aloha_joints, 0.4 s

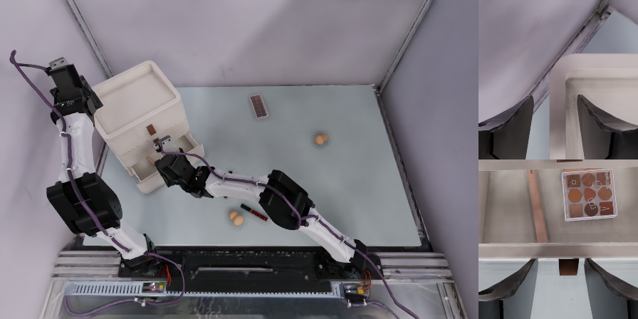R joints 67 141 115 -8 24 18, 311 266 69, 68 54 -50, 61 -79 -3, 48. L joints 21 96 93 -29 -15 -9, 429 517 272, 68 53 -51, 62 -78 1, 45. Camera -175 7 949, 51 3 -86, 1 -100 -2
[0.372, 1.667, 1.616, -0.508, -0.264, -0.150, 0.53, 1.168, 2.466, 2.004, -0.136, 0.416, 0.306, 0.56]

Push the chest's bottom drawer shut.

[0.372, 1.667, 1.616, -0.508, -0.264, -0.150, 0.52, 1.135, 2.625, 2.069, 0.195, 0.440, 0.168, 0.57]
